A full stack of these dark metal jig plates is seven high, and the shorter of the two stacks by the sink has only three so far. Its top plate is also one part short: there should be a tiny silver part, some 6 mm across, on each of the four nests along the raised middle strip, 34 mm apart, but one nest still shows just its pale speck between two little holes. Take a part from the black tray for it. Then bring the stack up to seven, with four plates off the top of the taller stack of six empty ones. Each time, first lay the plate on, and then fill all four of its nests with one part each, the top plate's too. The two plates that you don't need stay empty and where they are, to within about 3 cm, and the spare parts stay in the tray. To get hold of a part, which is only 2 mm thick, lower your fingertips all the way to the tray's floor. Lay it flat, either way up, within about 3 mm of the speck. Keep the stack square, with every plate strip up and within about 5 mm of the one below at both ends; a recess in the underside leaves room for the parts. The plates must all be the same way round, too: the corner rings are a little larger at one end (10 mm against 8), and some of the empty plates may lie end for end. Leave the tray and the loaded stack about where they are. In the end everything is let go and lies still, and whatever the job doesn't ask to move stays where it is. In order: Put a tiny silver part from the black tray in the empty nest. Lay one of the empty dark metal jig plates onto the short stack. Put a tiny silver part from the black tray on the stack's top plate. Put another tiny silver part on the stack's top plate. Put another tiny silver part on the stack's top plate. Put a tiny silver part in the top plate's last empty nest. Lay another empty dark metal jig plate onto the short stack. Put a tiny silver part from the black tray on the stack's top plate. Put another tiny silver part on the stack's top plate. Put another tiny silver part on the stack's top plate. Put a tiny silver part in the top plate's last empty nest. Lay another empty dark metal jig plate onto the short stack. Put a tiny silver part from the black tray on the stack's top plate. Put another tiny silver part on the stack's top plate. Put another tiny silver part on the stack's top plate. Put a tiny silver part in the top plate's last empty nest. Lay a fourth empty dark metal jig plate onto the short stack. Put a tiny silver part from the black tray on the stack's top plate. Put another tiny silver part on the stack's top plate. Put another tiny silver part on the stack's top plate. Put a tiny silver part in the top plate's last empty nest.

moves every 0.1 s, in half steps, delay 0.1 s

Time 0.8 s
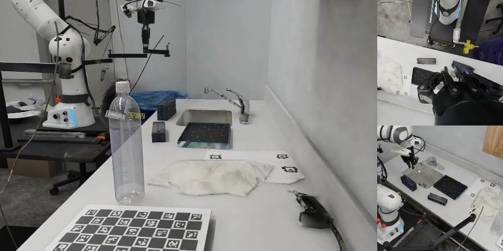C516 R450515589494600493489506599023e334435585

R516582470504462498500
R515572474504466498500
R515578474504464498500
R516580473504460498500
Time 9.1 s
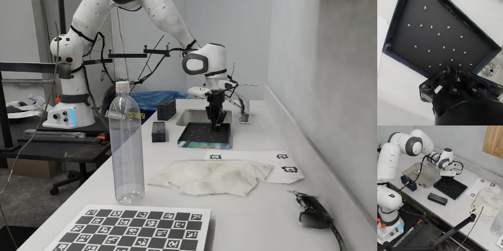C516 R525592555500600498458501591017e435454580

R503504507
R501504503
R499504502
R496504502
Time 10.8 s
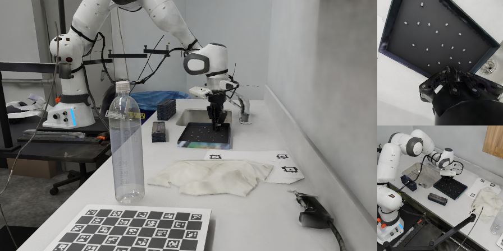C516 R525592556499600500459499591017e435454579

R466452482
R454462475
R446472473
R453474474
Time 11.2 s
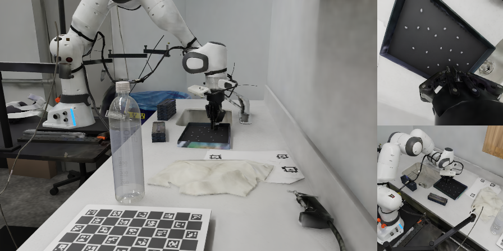C516 R524591556498600501460498591017e434453579

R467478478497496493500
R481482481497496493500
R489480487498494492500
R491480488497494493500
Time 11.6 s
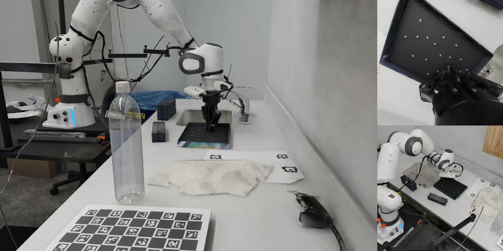C516 R519592554497600502461497592017e433452578

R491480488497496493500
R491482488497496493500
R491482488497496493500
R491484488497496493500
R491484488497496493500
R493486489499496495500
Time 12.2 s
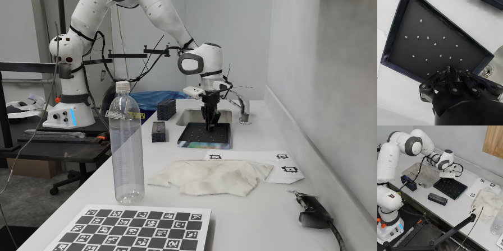C516 R518592554498600501460498592017e432452578

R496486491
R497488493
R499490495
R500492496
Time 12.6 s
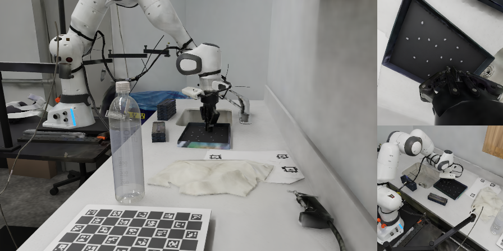C516 R517592553499600501460499592017e432451578

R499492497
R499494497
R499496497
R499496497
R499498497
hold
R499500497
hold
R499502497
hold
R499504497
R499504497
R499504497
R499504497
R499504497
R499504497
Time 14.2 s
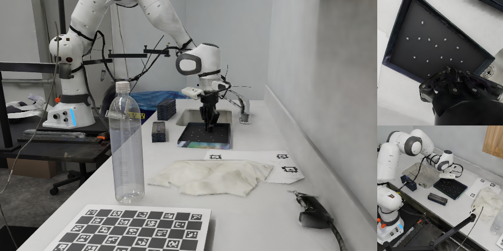C516 R517592553499600500459499591017e432451578

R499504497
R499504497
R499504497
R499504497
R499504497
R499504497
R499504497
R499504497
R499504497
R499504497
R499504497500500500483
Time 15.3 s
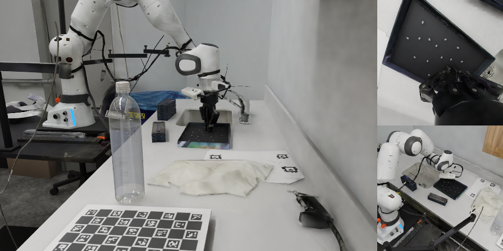C516 R517592553500600500459500591017e432451578

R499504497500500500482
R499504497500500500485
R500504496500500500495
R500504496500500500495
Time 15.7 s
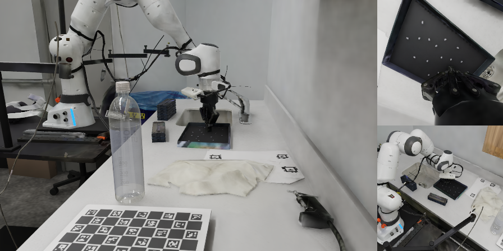C516 R517592553500600501459499591004e431450578

R500504496500500500495
R500504496
R500504496
R500504496
R500504496
R500504496
R500504496
R500504496
R500504496
R500504496
R500504496
R500504496
R500504496
R500504496
R500504496
R500504496
R500504496
R500504496
R500492496
R500482496
R481462489500506500495
R462442482500512500495
R436436475500516500495
R417434471498518499495
R409440473498518499495
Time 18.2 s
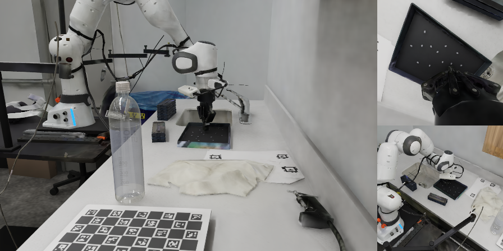C516 R514590550500600501461499592004e429448577

R404448473498520499495
R403454472498520499495
R405458471498520499495
R405458471498520499495
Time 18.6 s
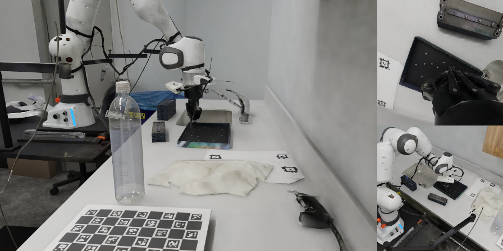C516 R499585545499600501470499595004e420441576

R405458471498520499495
R408458471498520499495
R408458471497520498495
R411460470498518496495
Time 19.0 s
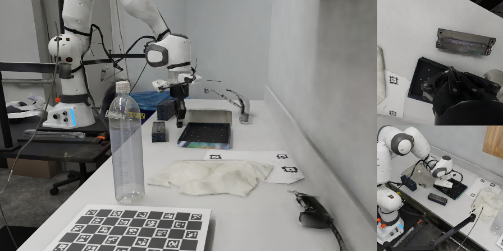C516 R487583540499600501477499597004e413436575

R418464474498516496495
R437468481499514497495
R451476485499514497495
R462482486499514497495
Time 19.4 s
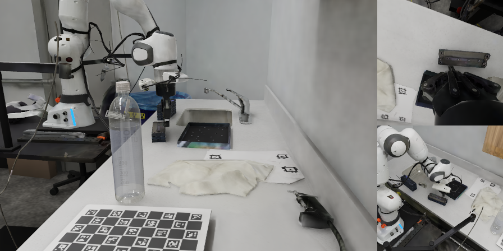C516 R473581536499600501485499599004e404432573

R468488488497514498495
R472490488497512498495
R483488490497510498495
R492492493498508499495
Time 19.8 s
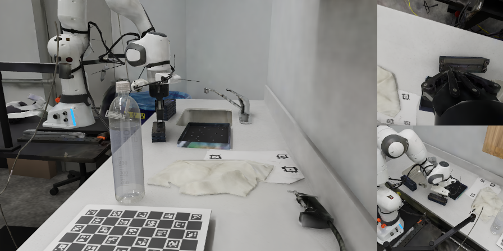C516 R468582534499600501490499599004e401431573

R500494493
R503496495
R506496494
R508496495
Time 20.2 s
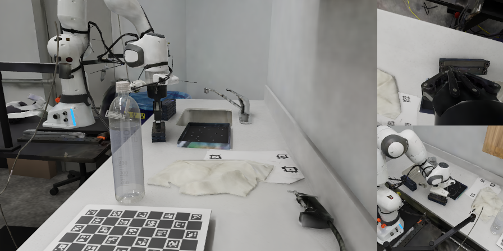C516 R466583534499600501491499600004e401431572

R509494493
R510494495
R510494495
R510496495
R510496495
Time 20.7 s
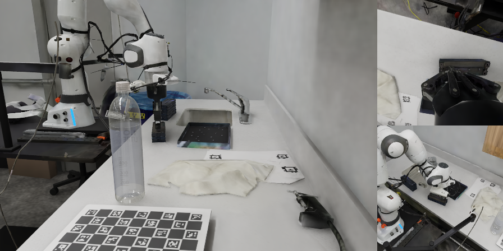C516 R466583534499600501491499600004e401431572

R509496496
R508496495
R508496495
R508496495
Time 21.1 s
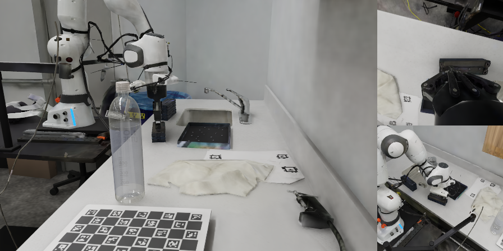C516 R466583534500600500492500600004e401431572

R508498495
R504500498
R501504498
R500506500
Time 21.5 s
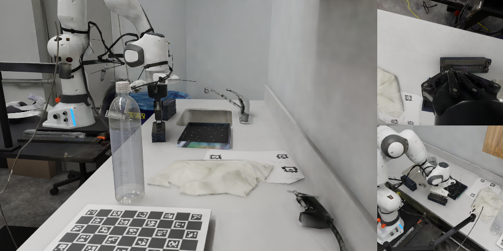C516 R467582533500600500493500600004e401431572

R500506500
R500506500
R499506502
R501506503
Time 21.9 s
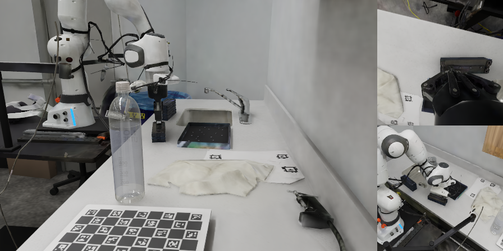C516 R467583533500600500493500600004e402431572

R501506503
R502504501
R502504501
R502504501
R501504503
R502502504
R503502502
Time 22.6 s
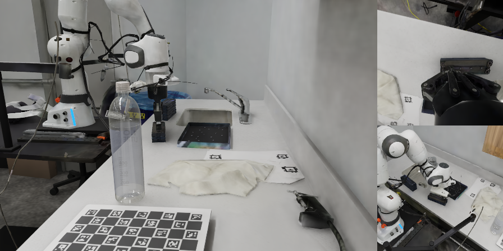C516 R467583533499600500493500600004e402431572

hold
hold
hold
hold
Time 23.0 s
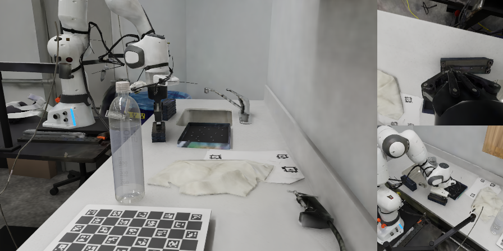C516 R467584533500600500494500600004e402431572

hold
hold
hold
hold
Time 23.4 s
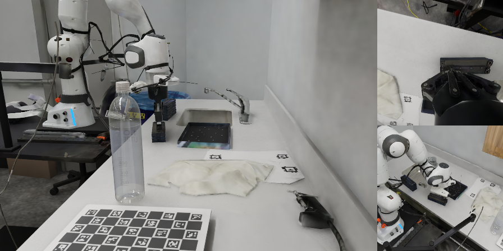C516 R467584533500600500493500600004e403432572

R500500500500500500514
R500500500500500500513
R500500500500500500512
hold
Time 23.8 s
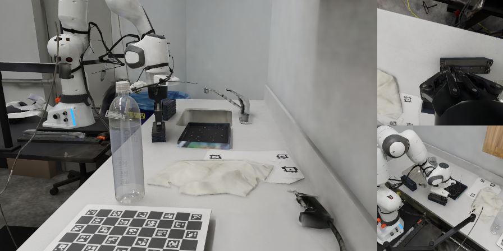C516 R467584533500600500493500600016e403432572

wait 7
R500488500
R500476500
R498462511500492500540
R496448523500484500540
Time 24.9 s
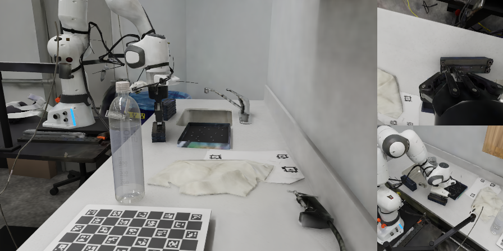C516 R468583533500600500493500600017e403432572

R491446553502474501540
R486448578501468503540
R480458584501470503539
R474466594501470503530
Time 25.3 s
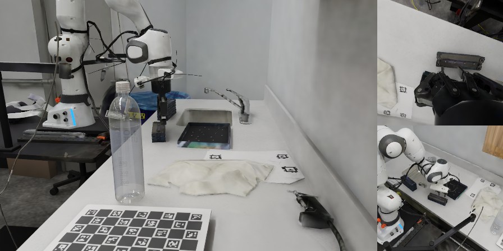C516 R471578539501600500481501598051e398430574

R472472597501470503521
R471474595501472503512
R475476597500470504500
R475474597500466504500
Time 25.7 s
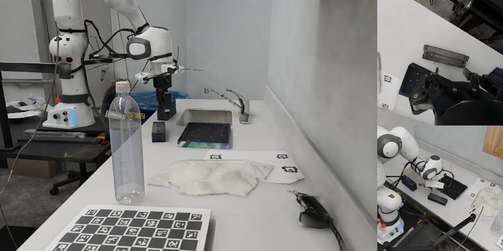C516 R471576553502600500466500594077e392428576

R475476588500468504500
R475476588500466504500
R474476587498464503500
R474478578498464503500
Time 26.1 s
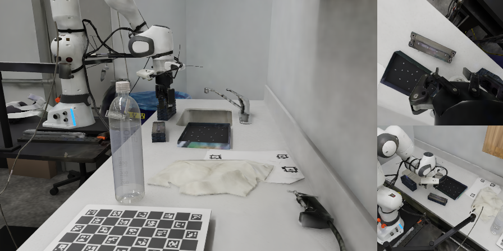C516 R472574566501600501453500588077e390427579

R475478581498464503500
R475476581498462503500
R475478576498464503500
R476478579498464503500
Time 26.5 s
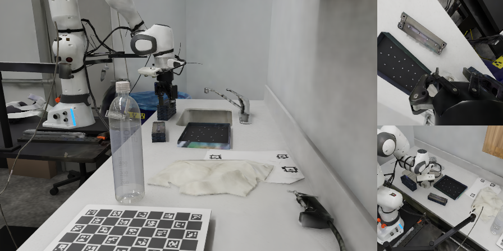C516 R472573581501600501436500577077e387426581

R477478582498462503500
R478478575498466503500
R482478578498464503500
R485476580498464503500
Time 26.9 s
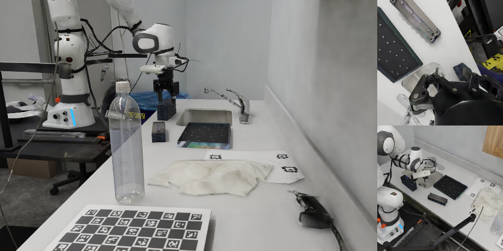C516 R471572593501600501425500566077e386426583

R488476574498466503500
R490476578498466503500
R489476580498466503500
R490478575498468503500
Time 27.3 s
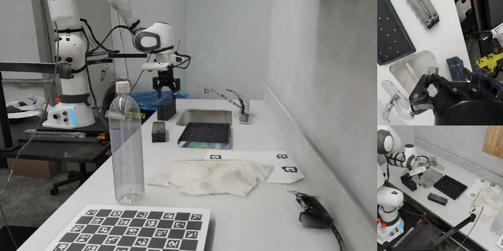C516 R471570608502600501413501549077e385426585

R492482568498470503500
R493486554497474505500
R495490544497478505500
R496492535497484505500
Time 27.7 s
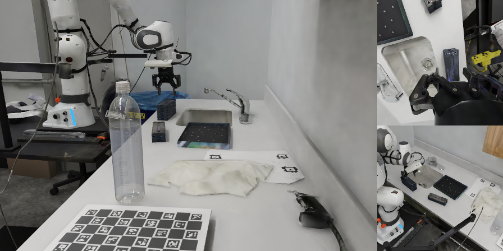C516 R470567619502600501407502535077e385426587

R496494526497486505500
R495496520499490506500
R494496510499492506500
R495496509497494505500
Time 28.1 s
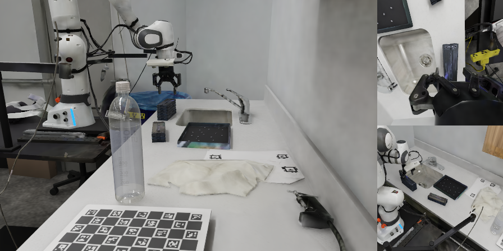C516 R471567624502600501404502529077e386426588

R495494509497494505500
R493494512497492505500
R495494513497492505500
R493494508497494505500
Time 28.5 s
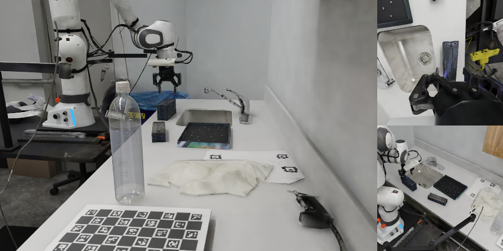C516 R471567626502600502403502526077e387427589

R495496501497498505500
R493496496497498505500
R494496494497500505500
R494496494497500505500
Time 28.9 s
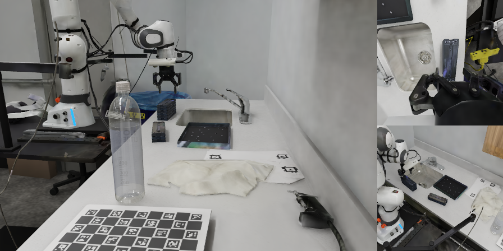C516 R471566628502600502403502524077e387427589

R494496494
R496496495
R498498496
R499498495
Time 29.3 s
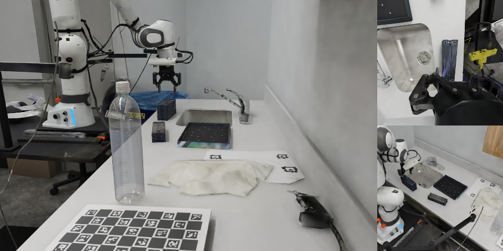C516 R470566627500600501403500524077e387427589

R500500496
R500500496
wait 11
R499510497
R498522496
R496540495500496500500
R495556492
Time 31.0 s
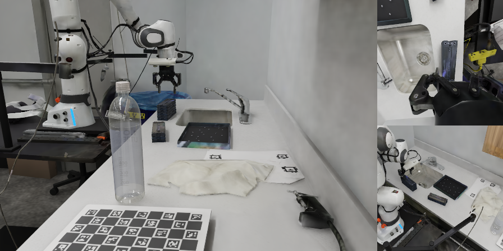C516 R470567627499600500403499524077e388427589

R499562495
R502560497
R504550500
R506540501
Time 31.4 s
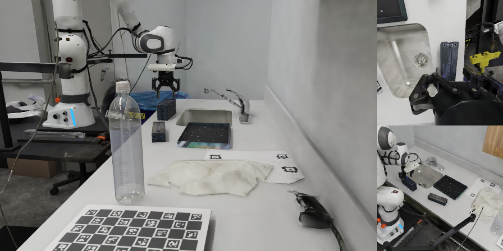C516 R469574626498600500403498523077e392428591

R506526501
R506516501
R506510501
R508506502
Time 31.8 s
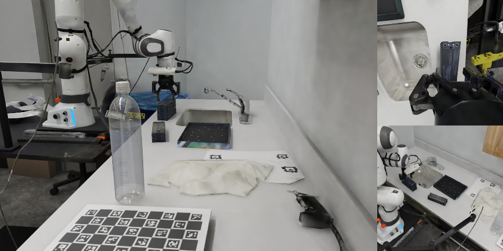C516 R468577626498600500403498523077e395429592

R506506501501498494460
R504506500500498496460
R501506498501498498460
R498504499500500500460
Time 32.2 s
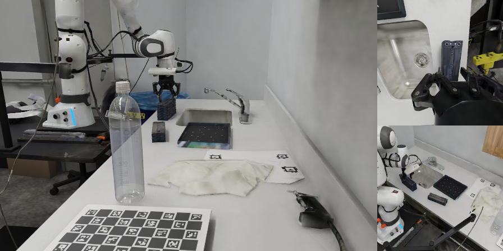C516 R469578626500600500403500522060e396429592

R500502500500500500460
R500502500500500500460
R500502500500500500460
R500502500500500500460
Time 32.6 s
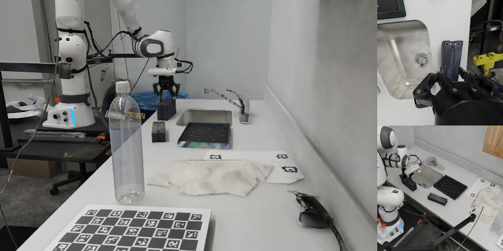C516 R469578626500600500402500522054e396429592

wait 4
R500490500
R500478500
R502454485500498500490
R504432470500494500490
R507434441500492500490
R505444417500490500490
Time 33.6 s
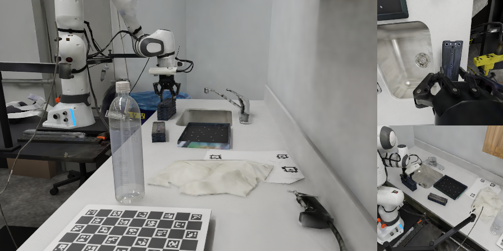C516 R471576624500600500402500520054e395429591

R502458403499490502490
R494470429501494503490
R494478431501492503490
R497482431501490503490
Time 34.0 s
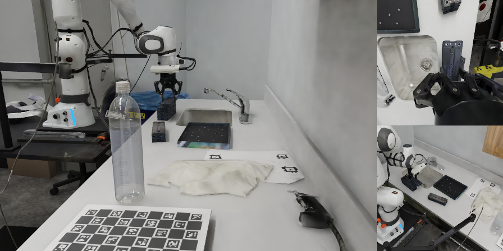C516 R473573611501600500401501516054e391428588

R501484421501490503490
R499482439502494501490
R501482436502492501490
R505484433503490499490
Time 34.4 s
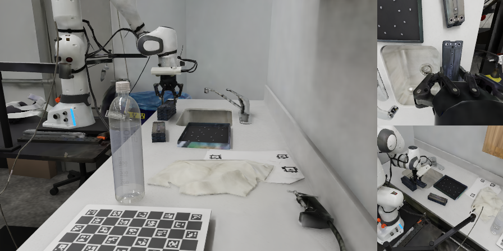C516 R473575600500600499401500512054e392427585

R508486421503488499490
R508486440503492499490
R509488438503492499490
R511492434503492499490
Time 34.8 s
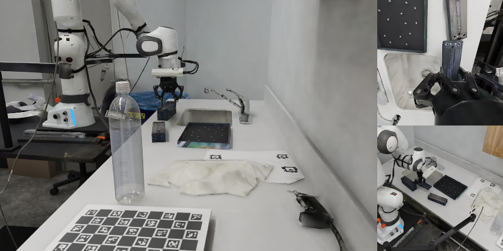C516 R474575588499600499400499507054e392428583

R515496425503490499490
R513496443503494499490
R518496439503494499490
R524496437503492499490
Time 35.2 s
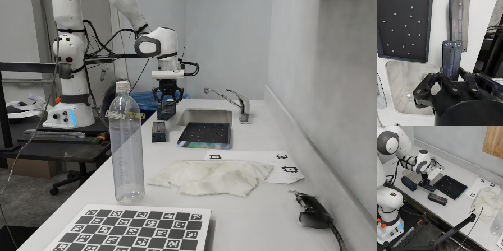C516 R474576578499600499400499503054e393428582

R529496429504490498490
R528494442504494498490
R526494448504494498490
R525494459
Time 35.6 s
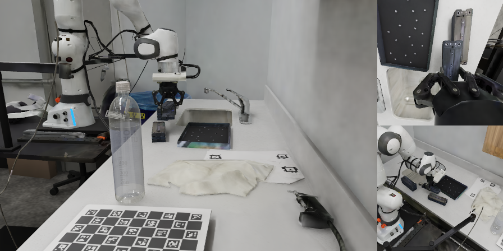C516 R475577568499600499400499498054e395428580

R526492464504496498490
R526492469
R525490473504498498490
R524490479
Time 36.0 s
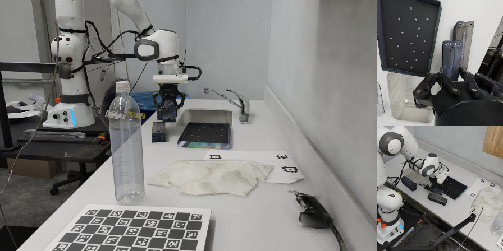C516 R476579560499600498400499494054e398429579

R522488487
R521488492505500499490
R521488492
R521486489
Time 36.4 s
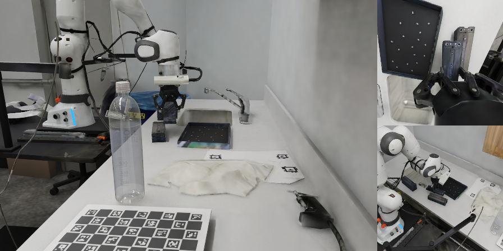C516 R477579557499600498400499493054e399430578

R520486486504500498490
R520486491
R518486497
R518484501
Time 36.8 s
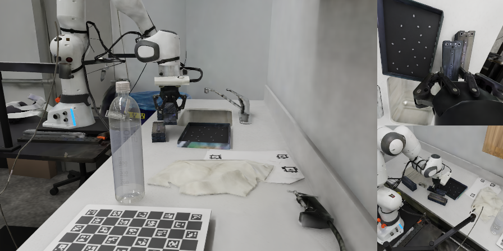C516 R477579555499600498400499492054e400430578

R519484504
R517484506
R516486505
R508488507
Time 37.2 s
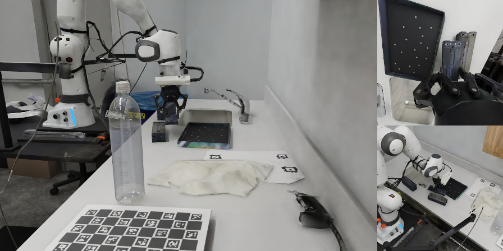C516 R479579554500600499400500492054e400430578

R502492508
R496496507
R495496509
R496496507
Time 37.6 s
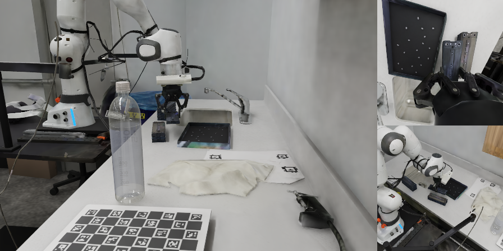C516 R480578554501600500400501493054e400430578

R497496505
R498496503
R499496502
hold
